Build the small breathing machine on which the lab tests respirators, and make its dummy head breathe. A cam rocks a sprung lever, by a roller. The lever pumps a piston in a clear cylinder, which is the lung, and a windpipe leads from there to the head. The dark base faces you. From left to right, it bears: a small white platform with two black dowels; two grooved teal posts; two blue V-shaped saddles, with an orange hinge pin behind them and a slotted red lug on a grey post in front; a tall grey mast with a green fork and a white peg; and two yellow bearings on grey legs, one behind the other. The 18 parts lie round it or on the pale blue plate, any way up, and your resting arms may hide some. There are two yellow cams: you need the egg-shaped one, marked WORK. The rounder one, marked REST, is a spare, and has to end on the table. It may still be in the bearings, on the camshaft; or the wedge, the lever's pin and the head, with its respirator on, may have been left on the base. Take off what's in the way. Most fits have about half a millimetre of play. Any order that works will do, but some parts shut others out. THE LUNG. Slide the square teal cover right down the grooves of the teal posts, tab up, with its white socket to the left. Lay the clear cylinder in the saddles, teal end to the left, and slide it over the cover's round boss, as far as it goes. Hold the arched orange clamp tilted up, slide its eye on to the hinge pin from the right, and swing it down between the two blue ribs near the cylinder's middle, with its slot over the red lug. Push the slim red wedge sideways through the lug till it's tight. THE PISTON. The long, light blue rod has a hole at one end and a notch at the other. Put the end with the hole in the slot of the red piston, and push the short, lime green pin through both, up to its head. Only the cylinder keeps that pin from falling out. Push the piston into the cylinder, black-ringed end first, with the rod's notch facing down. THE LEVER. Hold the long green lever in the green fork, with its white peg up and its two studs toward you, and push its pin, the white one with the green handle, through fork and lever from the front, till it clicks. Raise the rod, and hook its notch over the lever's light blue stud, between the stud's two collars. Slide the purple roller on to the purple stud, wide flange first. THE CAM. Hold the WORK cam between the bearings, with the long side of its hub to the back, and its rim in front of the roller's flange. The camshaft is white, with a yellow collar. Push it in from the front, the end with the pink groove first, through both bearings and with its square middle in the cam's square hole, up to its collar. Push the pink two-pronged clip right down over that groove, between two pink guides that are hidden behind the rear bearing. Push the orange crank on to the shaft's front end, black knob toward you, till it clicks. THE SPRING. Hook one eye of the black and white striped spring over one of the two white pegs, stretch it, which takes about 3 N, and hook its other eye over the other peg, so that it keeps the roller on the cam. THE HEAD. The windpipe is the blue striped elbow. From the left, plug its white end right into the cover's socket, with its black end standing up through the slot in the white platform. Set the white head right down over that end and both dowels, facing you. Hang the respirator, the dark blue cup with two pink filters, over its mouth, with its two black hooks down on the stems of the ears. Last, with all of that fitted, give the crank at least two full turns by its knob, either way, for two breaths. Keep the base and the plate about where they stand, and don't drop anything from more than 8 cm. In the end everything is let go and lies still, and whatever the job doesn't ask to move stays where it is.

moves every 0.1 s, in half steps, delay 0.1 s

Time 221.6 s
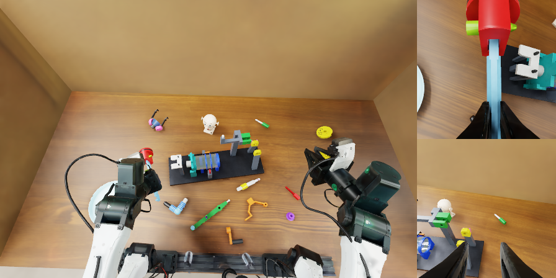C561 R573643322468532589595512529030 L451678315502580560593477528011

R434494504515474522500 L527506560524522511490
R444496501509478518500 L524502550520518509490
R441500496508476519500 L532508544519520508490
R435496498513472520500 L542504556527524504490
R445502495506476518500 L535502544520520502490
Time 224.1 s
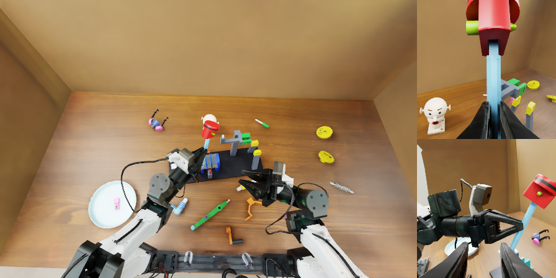C561 R523650304406484531529515595030 L499659329568487572571490431011

R496476514504506505500 L560480424522544498490
R497482510502504503500 L547486437516536500490
R499490508 L535484444514530499490
R499498506 L526482452513526497490
L522476454513524497490
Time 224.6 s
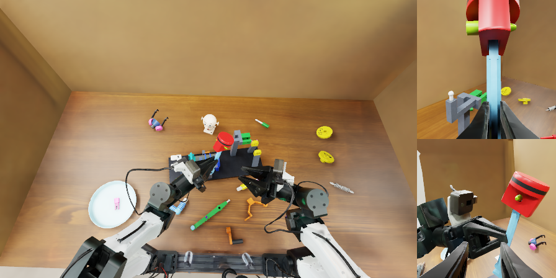C561 R522647305407482533531513594030 L506655319580478556557497418011

L520478458510522497490
L515482465509518495490
L514482466509518495490
L515486468506518498490
L518490468504518499490
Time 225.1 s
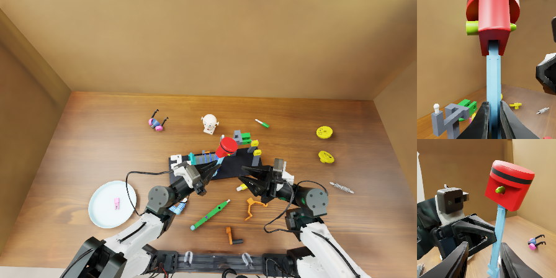C561 R522647305407482533531513594030 L507652315583474550552501414011

L517488466506518498490
L515486465506518498490
L512488470506516498490
L511490476503512498490
L509490480503510498490
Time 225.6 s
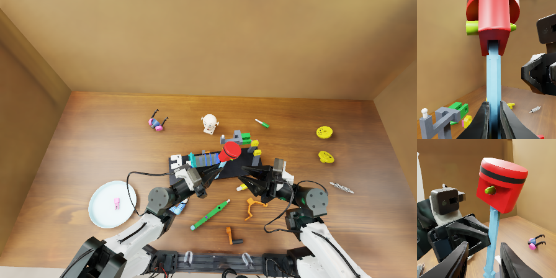C561 R522647306407482533531514594030 L509652312585473545547503412011

L506492482502510499490
L506492485502508499490
L506492485503508498490
L506494488500506497490
L504496492
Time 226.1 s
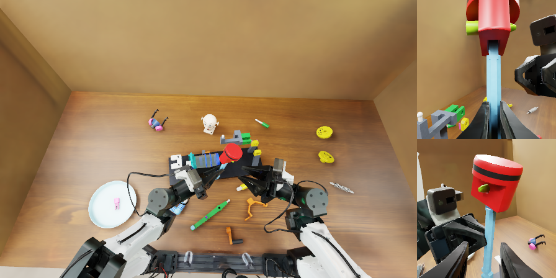C561 R522647306407482533531514594030 L510651310586472542545504411011

L502500496
hold
hold
hold
hold
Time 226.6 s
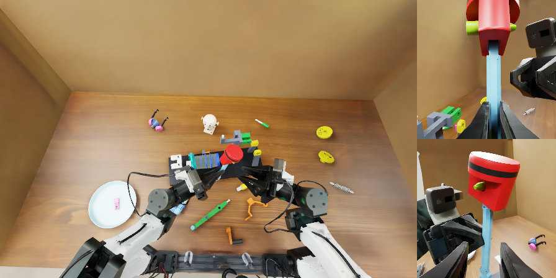C561 R522647305407482533531513594030 L510651310587472541544503410011

R486494511
R471490521497498500500
R476490521
R479490522
R479490522501506502500
R484492518501508502500
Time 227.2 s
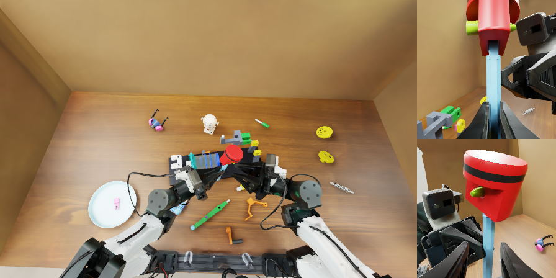C561 R516646307406484529526516595030 L510651310587472541544503410011

R488492520502508503500
R488494517504508502500
R488494517502508503500
R490492513504508502500
R490492516504508502500
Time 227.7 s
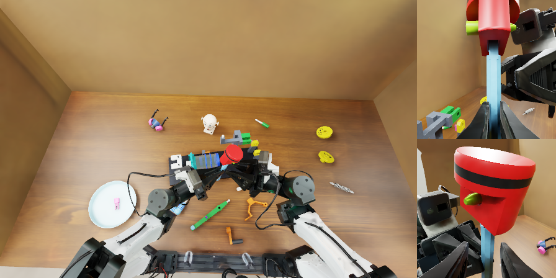C561 R513645309406483529526516595030 L510651310587472541544503410011

R494492515503508500500
R494494512501508502500
R495494507502508503500
R498494504504506502492
R502494506504506502492
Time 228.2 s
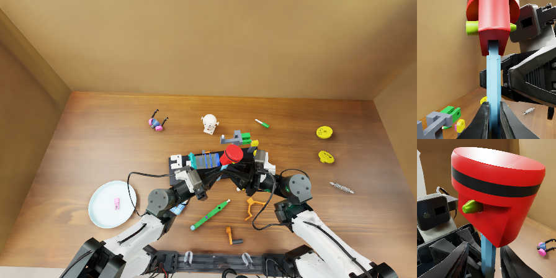C561 R511645309406483529527516595029 L510651310587472541544503410011

R503496508504506502495
R503496508502506503500
R503496508501506502500
R503496508501506502500
R504496505501506502495
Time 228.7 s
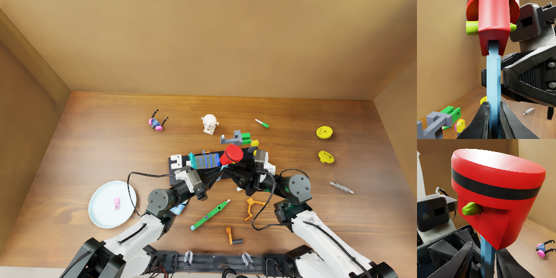C561 R511645310406483530528515595023 L510651310587472541544503410011

R501498502501504502495
hold
hold
hold
hold
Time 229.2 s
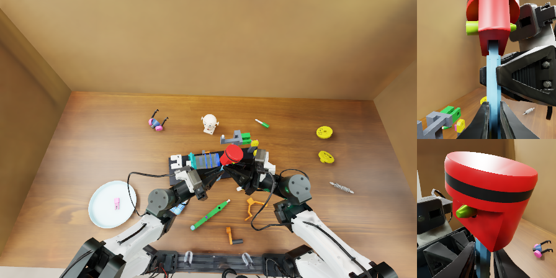C561 R511644311407482532530515594018 L510651310587472541544503410011

R500500497502500499482
R500500497502500499482
R500502497500498500489
R500502497500498500489
R502502499500500500489
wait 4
L500500500500500500514
L500500500500500500514
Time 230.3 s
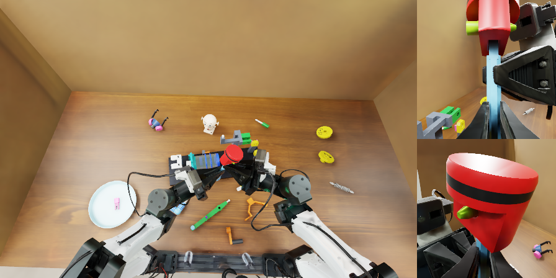C561 R511644310407482532530514594011 L510651310587472541544503410012

L500500500500500500511
hold
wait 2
L482496496504498499500
L467492493506496498500
L459498490506496498500
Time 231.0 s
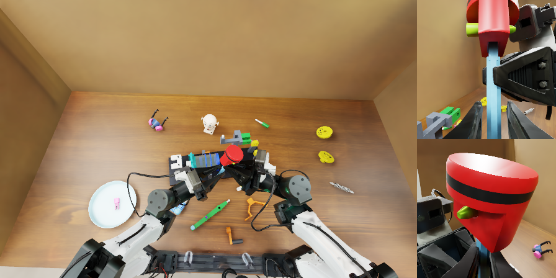C561 R511644310407482532530514594011 L508650309586470541544505411023

L460506488
L463516486
L462518484
L466492509500494503500
L473468534502488503500
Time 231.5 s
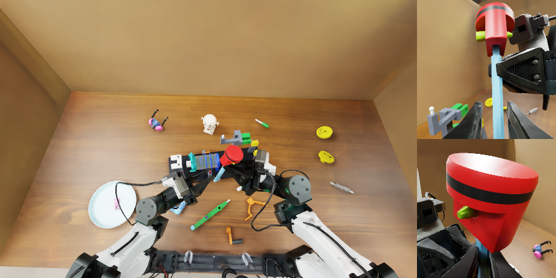C561 R511644310407482532530514594011 L501651307585469543547506412023

L480454539506486501500
L471440554507480502500
L459444564502472506500
L461448554507474505500
L451444554506470508500
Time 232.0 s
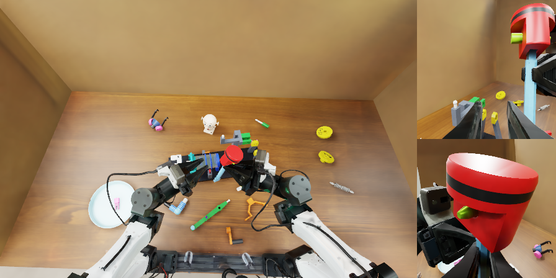C561 R511644310407482532530514594011 L496647316581476554556502417023

L440452563499466511500
L446450551505468509500
R498530504498504494490 L439444546506468511500
R496558508497510490490 L430452547496464514500
R497556510506520485490 L416450549492460516500
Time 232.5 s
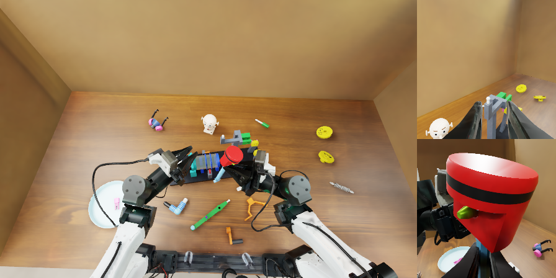C561 R511648310407484533531515594011 L486645325572491569569497428023

R497538512518528484490 L411444540495460519500
R497526515525534480490 L411448530493460521500
R498524520530538476490 L411452522493460521500
R500532526528538470490 L409454514492462522500
R504536528528538468490 L409456508489464522500
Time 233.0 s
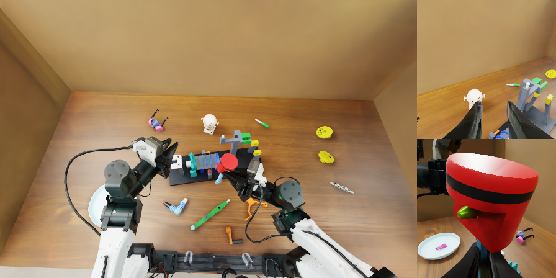C561 R510655310411492544544503590011 L471643329555511583583494445023

R507534525530536464490 L411464504485466522500
R507532522529532462490 L412470501482468522500
R507512525531530462490 L411476497479468522500
R507492528535530464490 L413478493479470522500
R507486528535526464490 L415480486477470523500
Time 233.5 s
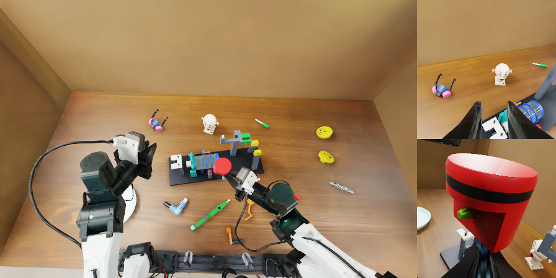C561 R510664313420506559557476579011 L454643326533538586594493467023

R507482528535526464490 L416476477477472523500
R508486527533522461490 L416474472477472523500
R509490524530522461490 L415476470477472523500
R508498527528518458490 L416482465475474523500
R507506528525516457490 L416488462473474524500
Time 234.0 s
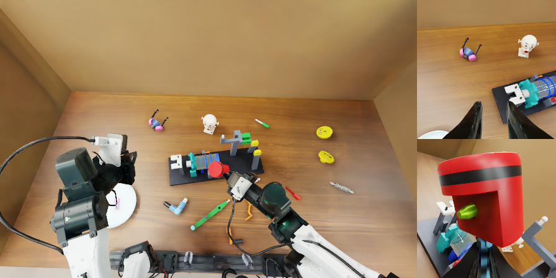C561 R512669315429517568555453569011 L442643318516559579599495484023

R507506528524516456490 L425504463473480521500
R506512526521514453490 L434518465472484517500
R508506527521512453490 L443520466477486516500
R510500525522510454490 L445510469482488519500
R510496525522508454490 L459496481491492517500
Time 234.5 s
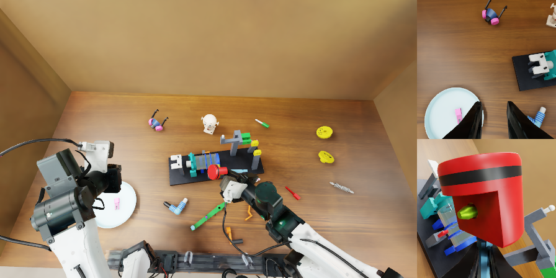C561 R515677318442532575539430560011 L430649309502577563600499498023

R509498524522508454490 L471486492498496514500
R510498525520506454490 L480484501502498509500
R510500525518506452490 L484486500502498506500
R510498525518504452490 L486486501502498506500
R507498525518504452490 L486486501502498506500
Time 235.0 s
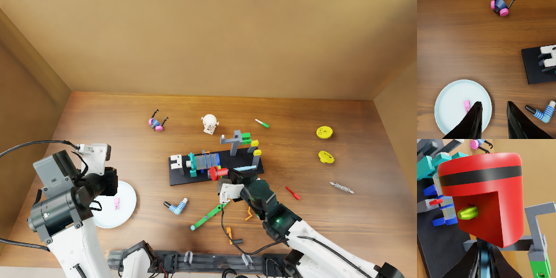C561 R519682320455541579517417553011 L428649308498578562600503499023

R510500525516502452490 L488488502
R510500525516502452490 L493494501
R510500525513500452490
R510500525513500452490
R510502525511500450490
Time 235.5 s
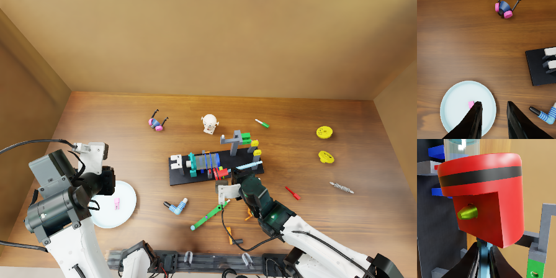C561 R522686323467549581492413549011 L426648308496578563600505500023

R510502525511498450490
R511504524510498451490
R511506524509498450490
R511508524507498451490
R510508523507496454490
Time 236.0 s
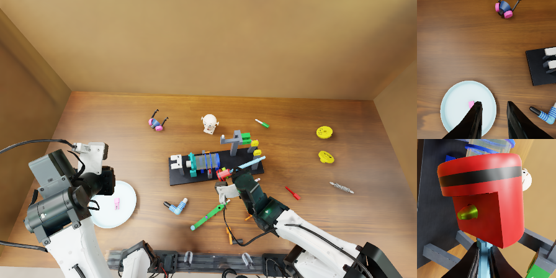C561 R526692326483555582462420546011 L426648308496578563600505500023

R506500518507498464490
R507496515506498469490
R506494513506498472490
R504496512504498473490
R500494513504500479490
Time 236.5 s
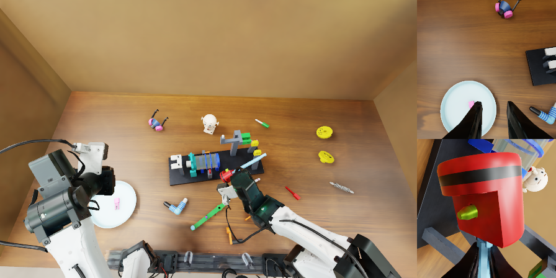C561 R529695327491557582447428544011 L426648308496578563600505500023

R499494511504500482490
R500494510504500482490
R499496508504500482490
R497494510504500486490
R495492509503500490490
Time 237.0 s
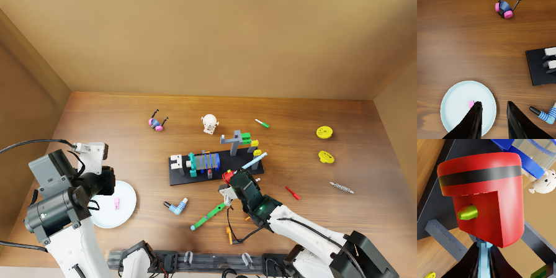C561 R531697327497558582439434544011 L426648308496578563600505500023

R493490508503500495490
R492490509
R493490508
R493490508
R491488507
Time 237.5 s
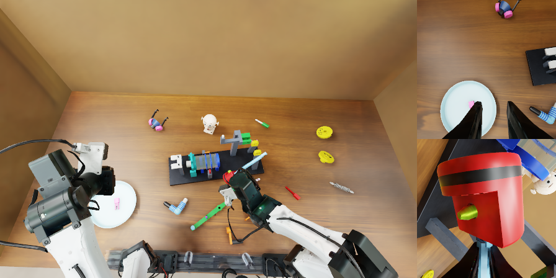C561 R531697327498557582437435543011 L426648308496578563600505500023

R494490505
R497494502
hold
hold
hold
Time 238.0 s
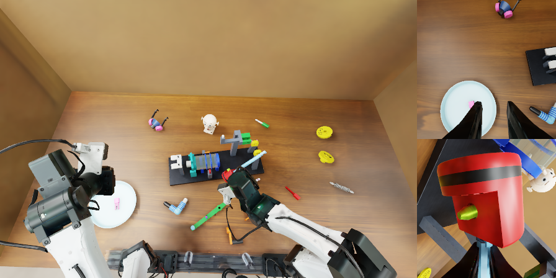C561 R530695328498556583437435543011 L426648308496578563600505500023

hold
R507492515502506506490
R512484531506510511490
R514480537508512514490
R515478539508512514490
R515480534507510515490
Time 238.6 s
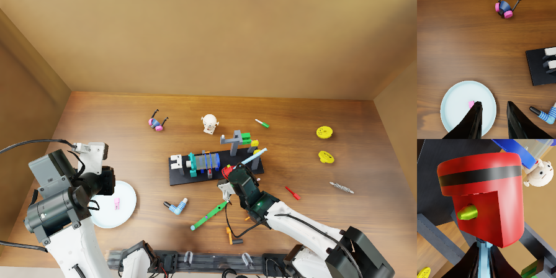C561 R530693331499554584440432543011 L426648308496578563600505500023

R515480534507510515490
R512480534507510515490
R509480534507508515490
R506484536506508513490
R501490537506506513490
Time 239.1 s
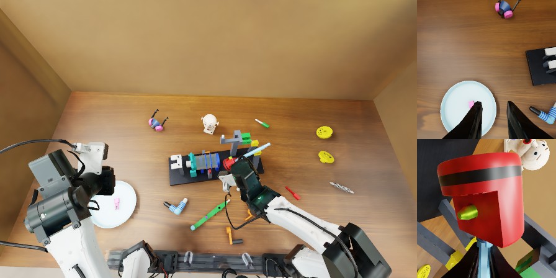C561 R532689338502549587447427542011 L426648308496578563600505500023

R498494540504506512490
R498496540503506510490
R499502537502504512490
R500506533502504512490
R513534513495504509490
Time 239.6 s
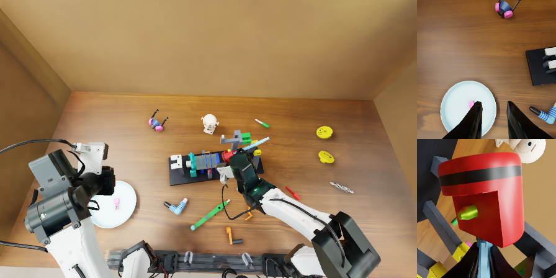C561 R531689344503547588450425542011 L426648308496578563600505500023

R520560497488504507490
R521554491488504507490
R521556488487502506490
R518554491488502507490
R518556491486502508490
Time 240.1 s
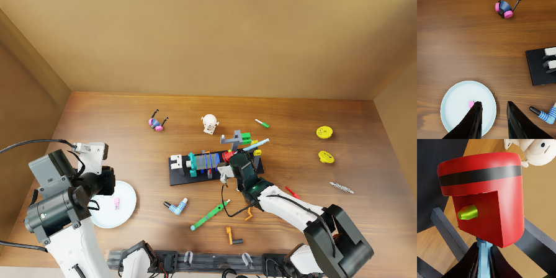C561 R532695345504551586452425546011 L426648308496578563600505500023

R518558491485504510490
R517552489487502513490
R516550488487502513490
R514548486487500516490
R514548486487500516490
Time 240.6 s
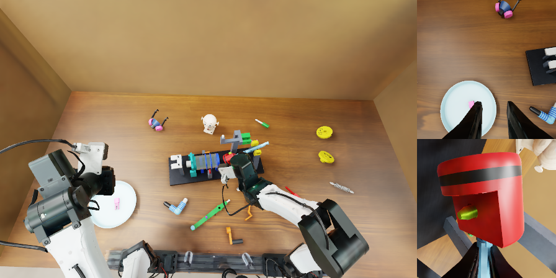C561 R533700345503555583456426550011 L426648308496578563600505500023

R513546484487500516490
R512546483487500516490
R510546484487500516490
R513546484487500516490
R512546483487502516490
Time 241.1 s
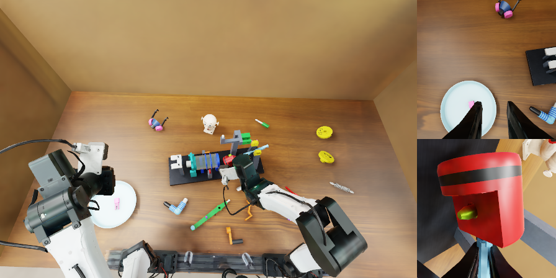C561 R534705345499559581460425553011 L426648308496578563600505500023

R514546482485502517490
R512542483485502517490
R512540483487502516490
R505522493491502517490
R498508504494502518490
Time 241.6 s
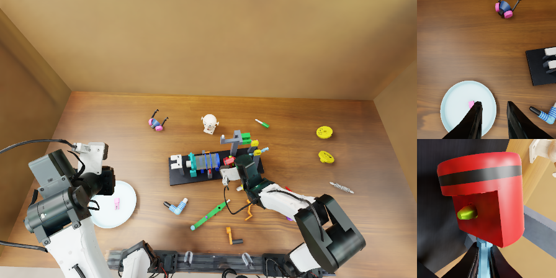C561 R534708344496562579466425557011 L426648308496578563600505500023

R499504506495502519490
R498504507493502521490
R501504504492504519490
R500506503492504519490
R500506503494504518490
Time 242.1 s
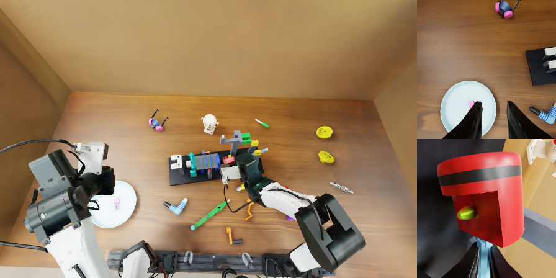C561 R534708345493563577471425559011 L426648308496578563600505500023

R500506503494504518490
R501506504492504519490
R502506503492504519490
R502506503492504519490
R501506502494502518490
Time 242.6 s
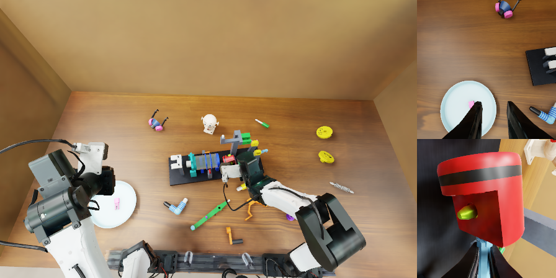C561 R533708345490565576478424562011 L426648308496578563600505500023

R498506501494502518490
R500506503494502518490
R500506503492504519490
R501506502492504519490
R501506502492504519490
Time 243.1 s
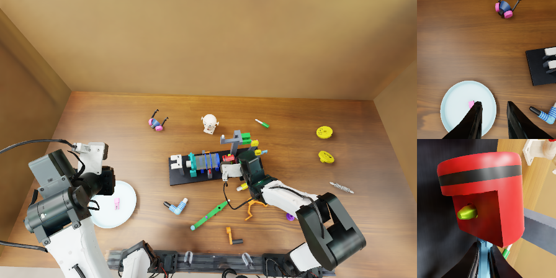C561 R533709345488566574484425564011 L426648308496578563600505500023

R501506502494504518490
R501506502494504518490
R498504501492504516490
R500504503491504517490
R500504503492504519490
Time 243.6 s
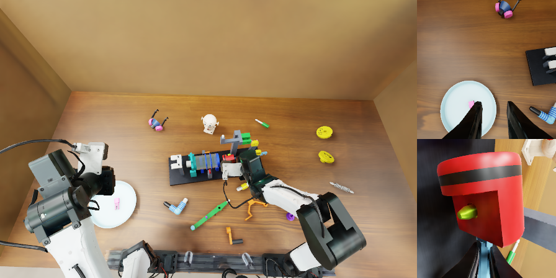C561 R533709345486567573489426566011 L426648308496578563600505500023

R501504502494504518490
R500506500494502518490
R500506500492502516490
R503506500491502517490
R500506500491504517490
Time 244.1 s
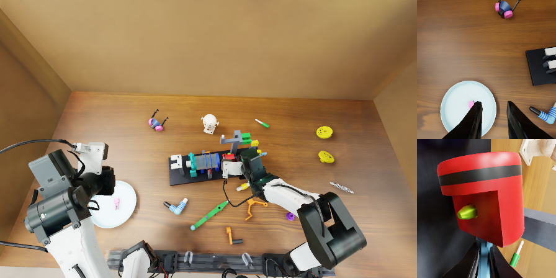C561 R533709346483568572494427568011 L426648308496578563600505500023

R501504502492504519490
R498504501494504518490
R500504500492502516490
R500504500492502516490
R501502502492502516490
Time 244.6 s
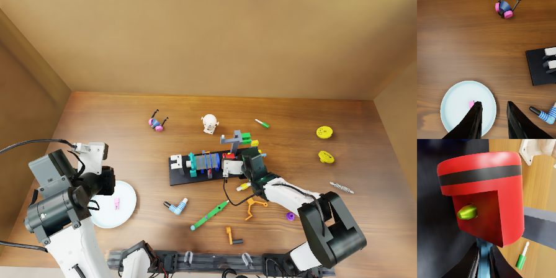C561 R532710346481569570499428570011 L426648308496578563600505500023

R494502499494502515490
R489502496494500512490
R485504494494498512490
R482504494494498512490
R483504495495500509490
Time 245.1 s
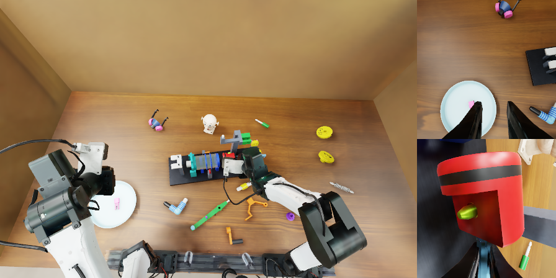C561 R532710346480569569503430571011 L426648308496578563600505500023

R486504496495502507490
R486504496497500505490
R489504496
R492504496
R493502498
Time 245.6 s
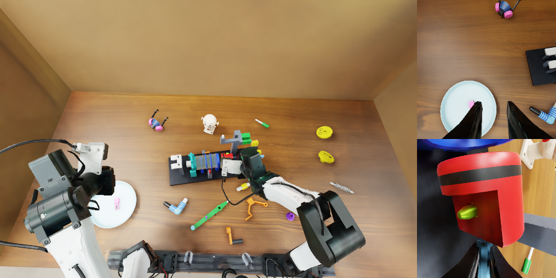C561 R530710345479570568503431572011 L426648308496578563600505500023

R496502498
R496502498
R496502498
R496502498
hold
